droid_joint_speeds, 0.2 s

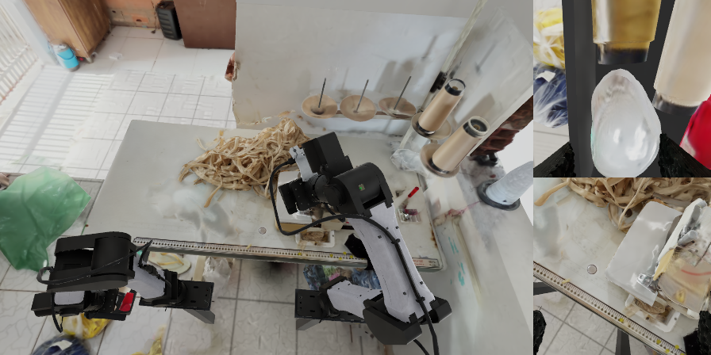R joints 31 71 98 -87 1 1, 210 -103 316, 43 25 -87, 50 -87 0, 94. L joints 104 93 31 -22 8 100, -28 459 -50, 12 14 -98, 6 -99 -14, 48. Camera -138 -25 926, 53 1 -85, 7 -100 3

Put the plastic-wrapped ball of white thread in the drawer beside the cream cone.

[0.00, 0.00, 0.00, 0.00, 0.00, 0.00, 0.00, 0.13, -0.47, 0.40, -1.03, 0.12, 0.16, 0.54]
